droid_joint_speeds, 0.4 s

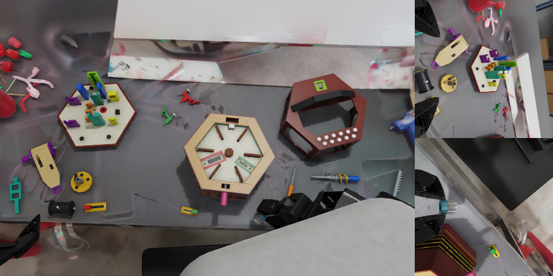R joints 4 -51 43 -124 51 1 56, 231 -87 48, 12 42 -90, 65 66 39, 23. L joints 37 8 48 -117 1 17 -63, 270 454 146, 75 -30 -59, -39 -92 -4, 92. Camera 151 56 914, 31 -2 -95, -5 -100 0

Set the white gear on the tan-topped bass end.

[-0.06, 0.09, -0.11, 0.26, -0.53, -0.16, -0.06, 1.00, 0.00, 0.00, 0.00, 0.00, 0.00, 0.00, 0.00, 0.00]
